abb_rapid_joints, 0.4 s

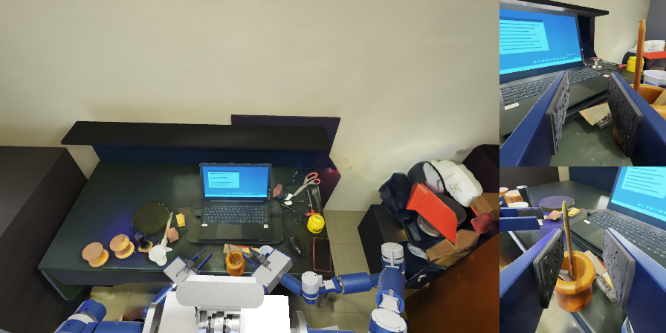R joints -36 61 -11 -121 -20 49 80, 368 -41 197, 61 71 -35, 76 -65 1, 31. L joints -56 -79 124 -110 18 -14 -6, 391 142 141, 79 -62 0, -62 -79 -1, 31. Camera -116 -52 1245, 68 2 -73, 3 -100 1
T_ROB_R: MoveAbsJ [-36.3,60.9,-10.8,-121.3,-20.4,49.2,79.9], vmax, fine, tool0;
T_ROB_R: g_MoveTo 31.4;
T_ROB_L: MoveAbsJ [-56.2,-79.4,123.8,-109.9,18.1,-13.7,-6.3], vmax, fine, tool0;
T_ROB_L: g_MoveTo 31.0;

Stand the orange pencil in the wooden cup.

Stop;
